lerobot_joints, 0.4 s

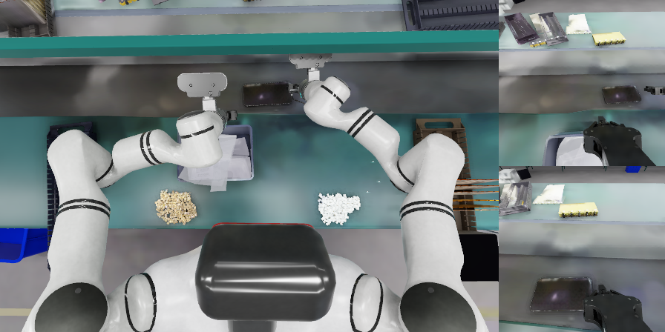R joints 55 101 -126 -63 -143 -61 227, 507 -146 40, 48 3 -88, 6 -100 1, 0. L joints -59 -100 125 99 143 96 -255, 394 87 120, 43 0 -90, 0 -100 0, 0. Camera 155 -5 822, 12 2 -99, 0 -100 -2
{"right_j1.pos": 55.0, "right_j2.pos": 100.6, "right_j3.pos": -125.9, "right_j4.pos": -62.6, "right_j5.pos": -142.7, "right_j6.pos": -61.0, "right_j7.pos": 226.6, "right_grip.pos": 0, "left_j1.pos": -59.0, "left_j2.pos": -100.1, "left_j3.pos": 124.7, "left_j4.pos": 99.1, "left_j5.pos": 142.5, "left_j6.pos": 95.9, "left_j7.pos": -255.2, "left_grip.pos": 0}

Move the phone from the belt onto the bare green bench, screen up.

{"right_j1.pos": 55.0, "right_j2.pos": 100.6, "right_j3.pos": -125.9, "right_j4.pos": -62.6, "right_j5.pos": -142.7, "right_j6.pos": -61.0, "right_j7.pos": 226.6, "right_grip.pos": 0, "left_j1.pos": -66.0, "left_j2.pos": -112.3, "left_j3.pos": 124.9, "left_j4.pos": 58.9, "left_j5.pos": 149.9, "left_j6.pos": 71.0, "left_j7.pos": -245.3, "left_grip.pos": 0}
